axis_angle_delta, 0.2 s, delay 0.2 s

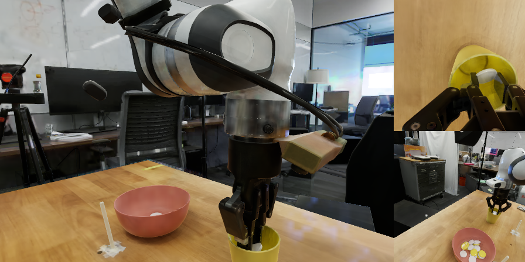R 549 -136 72, -3 3 -100, -99 -16 2, 28. Camera 270 -352 296, 63 76 -14, 77 -64 -2

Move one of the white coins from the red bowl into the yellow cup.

position: 1.0 -0.4 -1.0; rotation: -0.75 -0.66 0.01 1.9; gripper: 4.3
